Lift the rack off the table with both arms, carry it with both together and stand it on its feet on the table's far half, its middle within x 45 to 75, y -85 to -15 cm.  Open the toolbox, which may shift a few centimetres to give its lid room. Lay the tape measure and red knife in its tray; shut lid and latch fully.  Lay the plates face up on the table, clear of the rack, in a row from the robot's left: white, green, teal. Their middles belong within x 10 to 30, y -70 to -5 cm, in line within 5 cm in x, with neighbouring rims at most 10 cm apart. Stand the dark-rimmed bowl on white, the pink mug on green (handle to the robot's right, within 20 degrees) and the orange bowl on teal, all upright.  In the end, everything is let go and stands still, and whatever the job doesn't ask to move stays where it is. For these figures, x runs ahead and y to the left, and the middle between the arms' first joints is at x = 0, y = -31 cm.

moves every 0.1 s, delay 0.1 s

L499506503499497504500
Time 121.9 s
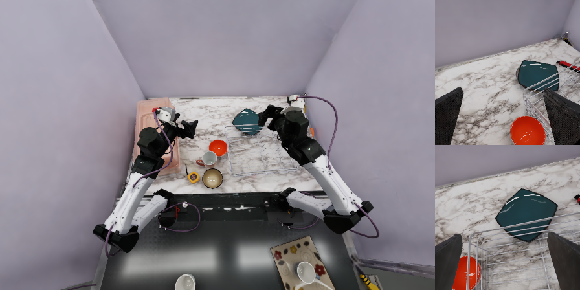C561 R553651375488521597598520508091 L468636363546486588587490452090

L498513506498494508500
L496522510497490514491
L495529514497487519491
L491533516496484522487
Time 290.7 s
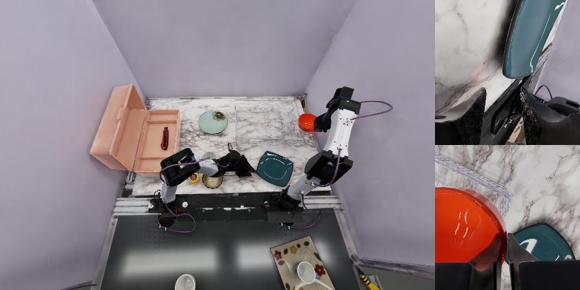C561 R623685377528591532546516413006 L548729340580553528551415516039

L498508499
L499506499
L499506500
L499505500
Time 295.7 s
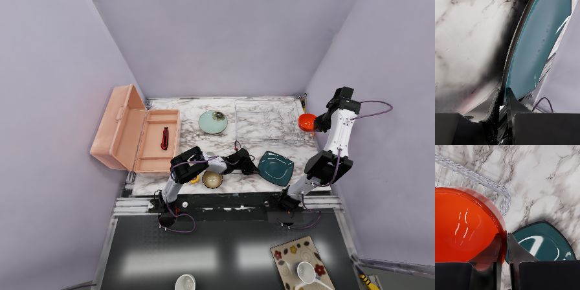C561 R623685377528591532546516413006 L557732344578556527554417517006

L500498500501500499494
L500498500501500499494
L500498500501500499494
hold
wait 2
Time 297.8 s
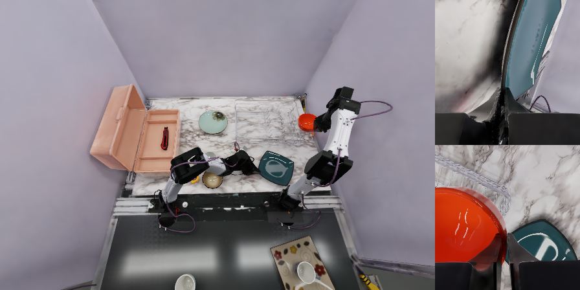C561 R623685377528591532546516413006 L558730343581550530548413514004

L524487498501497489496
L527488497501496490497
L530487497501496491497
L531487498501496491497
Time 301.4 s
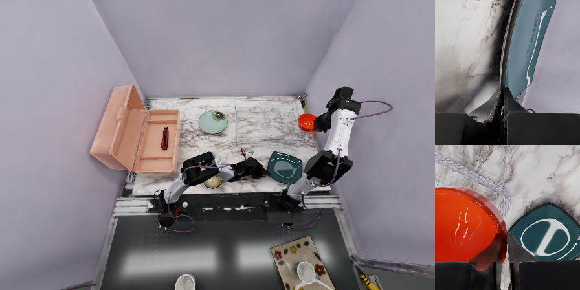C561 R623685377528591532546516413006 L571732341582543537540410516004

L501496501
L501496501
L501496501501499499514
L501496501501499499509
L501497501501499499507
L498501503
L497503504
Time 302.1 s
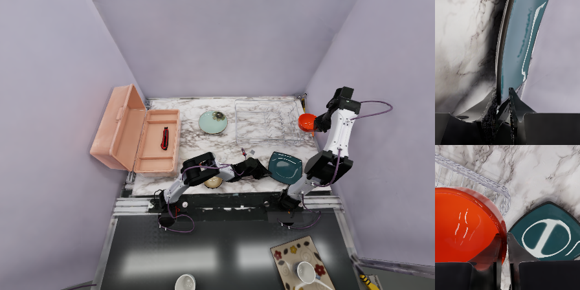C561 R623685377528591532546516413006 L572730340584540537537409515013

L497503504
L497503504
L497503504500498502511
L497503503500499502511
L497503502500499502508
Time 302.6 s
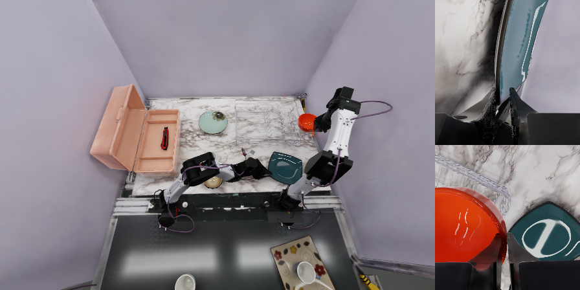C561 R623685377528591532546516413006 L572730340584540537537409515019

L498503501
L498503500
L498503500
L498502500499500501513
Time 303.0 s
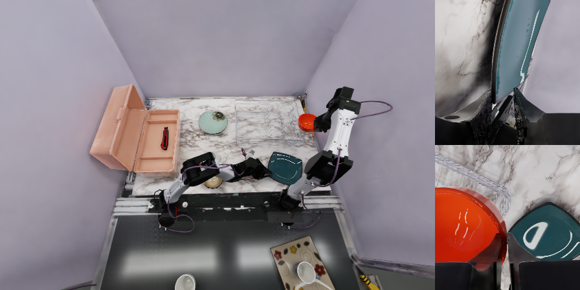C561 R623685377528591532546516413006 L572730340583541537538409515024

L499501500500500501513
L499501500500500501510
L499501499
hold
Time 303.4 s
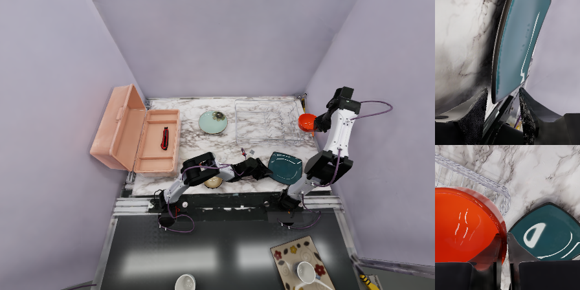C561 R623685377528591532546516413006 L572730340583541537538409516036

hold
L499502500
L499502500
L496502498
L493502497
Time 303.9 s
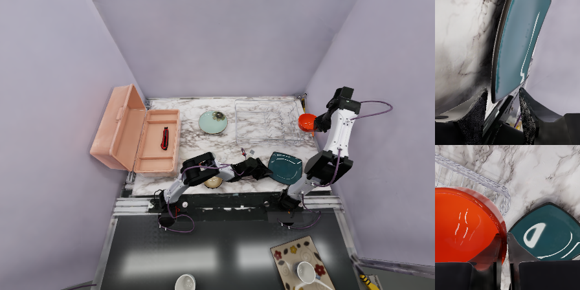C561 R623685377528591532546516413006 L572730340583542537538409516036

L489501496
L485504495
L481508493
L482508493
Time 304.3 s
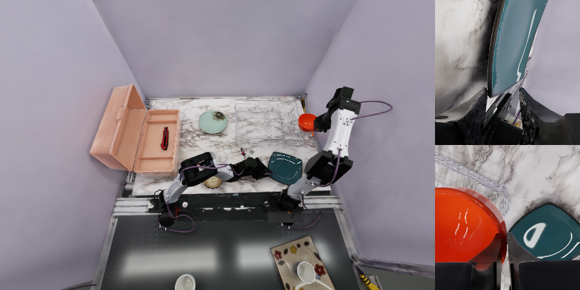C561 R623685377528591532546516413006 L569729339583542537539409516036

L482506493
L483502494500500500500
L483495493499500502500
L483488493498500505500
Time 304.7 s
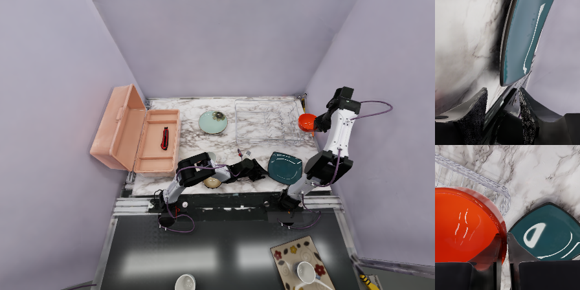C561 R623685377528591532546516413006 L566729338582543537540410516036

L482486493497500507500
L479490493496500511500
L482505493496500511500
L485518494496500511500
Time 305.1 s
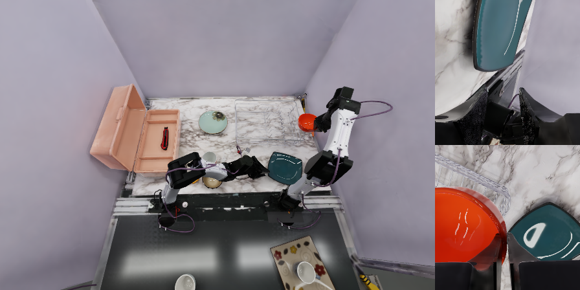C561 R623685377528591532546516413006 L563718337582543537540410516036

L490524496497500509500
L492523497497500507500
L494519498498500505500
L495517498498500504500
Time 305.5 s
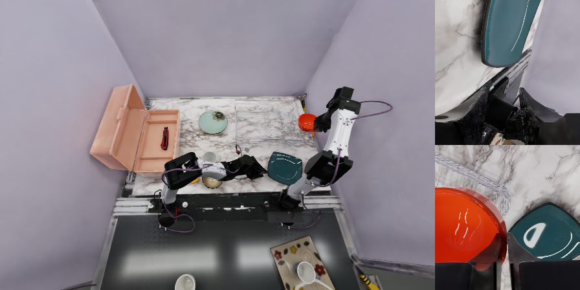C561 R623685377528591532546516413006 L561719336580548536544412518036

L495516498498500503500
L496515498498500503500
L496515498499500503500
L497513498
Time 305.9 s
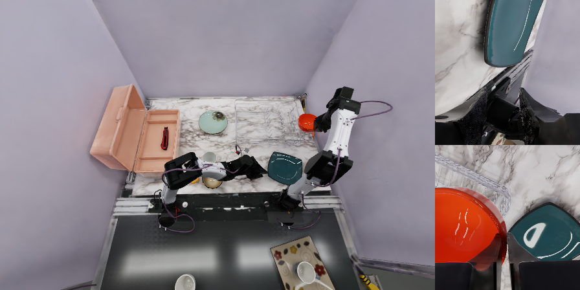C561 R623685377528591532546517413006 L561720336579549536545413518036

L498511499
L499508500
L500503500
hold
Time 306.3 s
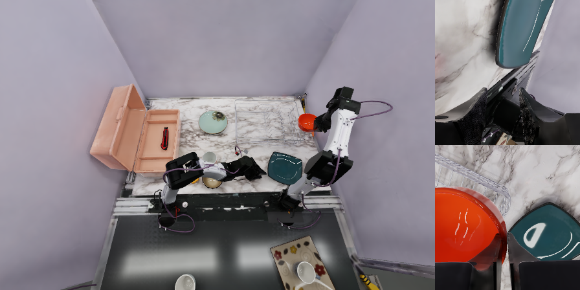C561 R623685377528591532546517413006 L560723336578551536547414519036

hold
L501498501
L501498501
L501498501
L501498501
L501498500
L501498501
L501498500
L501498501
L501484500
L500471500
L497460503502502501500
L495448507504504502500
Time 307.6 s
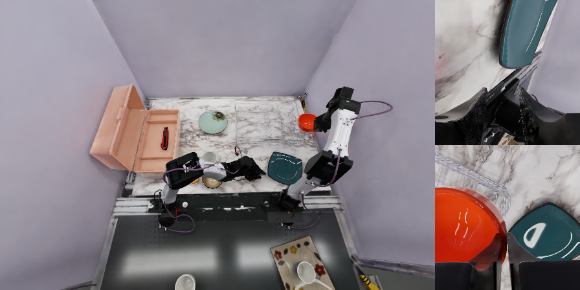C561 R623685377528591532546517413006 L559724336577553535549415520036

L490448514509509505500
L482459519514513509500
R498502495500497500495 L472478522516516515500
R495504489500494500495 L467490520516518519500
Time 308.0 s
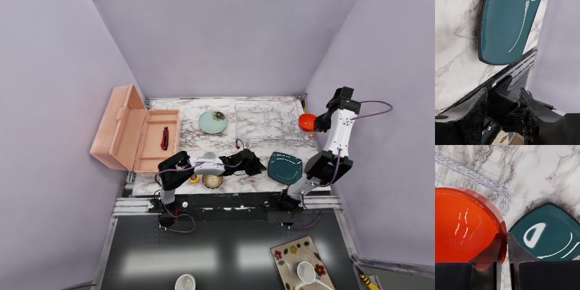C561 R623685377528591532546516413006 L557713340576554536554416511036

R492505483500490500495 L467492517517521520496
R491503480501487500495 L468486516517522518500
R492500479503484500495 L468483516518523517495
R492499478503483500495 L467481517518523517500
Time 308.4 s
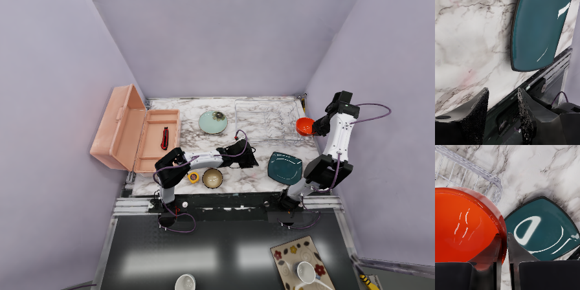C561 R619686370524591533554516418006 L548715348569565533571430489033

R491500478502481500495 L467481517518523517500
R490500478501480500495 L467481517518523517500
R489502478501480500495 L467483517518522517500
R488504477501480501495 L466485517518522518500
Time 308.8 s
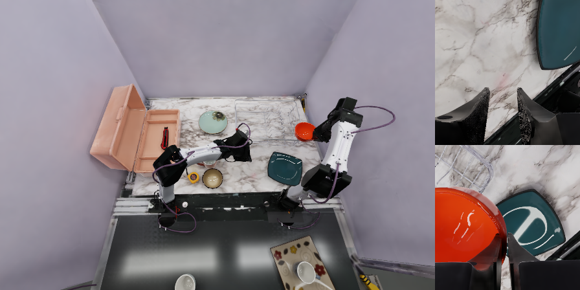C561 R617685363520591537565516426006 L542713354564570532577444469032

R487507476501479501495 L465486518517522518500
R487508476500479501495 L465486520518521519500
R487514477500479502495 L464487522518521519495
R487519478500480502495 L464489523518520520495
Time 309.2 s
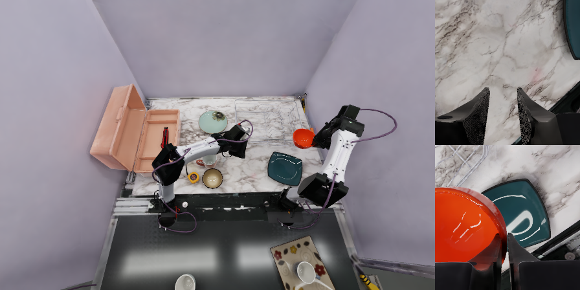C561 R613686354513590541579516440006 L534711360557576532576466445030

R487526479499481503495 L463491523518520520495
R488529482500482502495 L463492524518520520500
R490531488502484502495 L464493524517520521500
R492533491502486502495 L464492525517519521500
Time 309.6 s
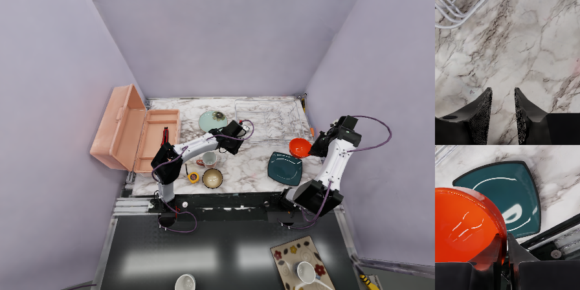C561 R610693346506592540586516451006 L527711365550579535571486431026

R493535493503487502495 L466490526518519520500
R494535495503488502495 L465492526518519520500
R494537495503489502495 L464493526517519521500
R494537496503489502495 L463493526517519521500
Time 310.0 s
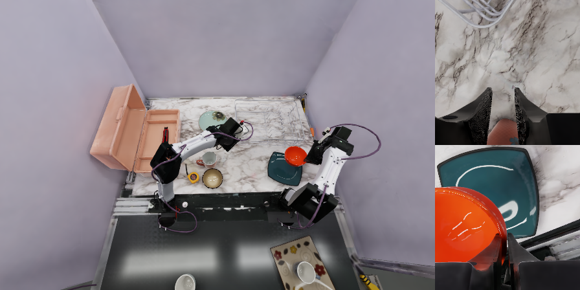C561 R608704341501592540590516460006 L520711371543581540558509419026

R495535498503491502495 L462493525517519521500
R496532500503492502495 L462494524517519521500
R498529502504494502495 L462493523517519521500
R498528503504495502495 L465488525519519519500
